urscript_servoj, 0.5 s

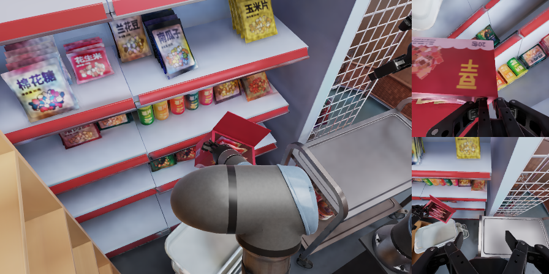R joints -71 -54 -111 -77 82 16, 379 -411 475, 50 1 -87, 2 -100 0, 88. L joints -116 -126 -120 32 107 -159, 583 16 138, 84 -8 -53, 37 81 46, 13. Camera 10 327 1024, 55 -27 -79, -44 -90 1
servoj([-1.2397, -0.9361, -1.9389, -1.3374, 1.4245, 0.2732]) # right
rq_move(0) # right
servoj([-2.0254, -2.1951, -2.1001, 0.5599, 1.8715, -2.7675]) # left
rq_move(216) # left

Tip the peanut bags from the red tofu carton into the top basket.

servoj([-1.9448, -2.3419, -2.2637, 1.0885, 1.5875, -2.0578]) # left
rq_move(255) # left
